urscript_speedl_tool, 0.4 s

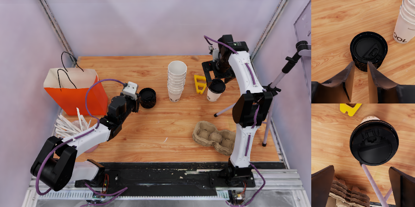R 289 780 596, -7 96 26, 98 1 21, 85. L -103 791 517, 38 25 89, 92 0 -39, 20. Camera 945, -2 85 52, 100 2 0

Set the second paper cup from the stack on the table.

speedl(in_tool([0.010, -0.086, -0.076, 0.07, 0.22, -0.11]), a=5) # right
rq_move(0) # right
speedl(in_tool([0.001, -0.010, 0.033, -0.01, 0.00, -0.01]), a=5) # left
rq_move(194) # left
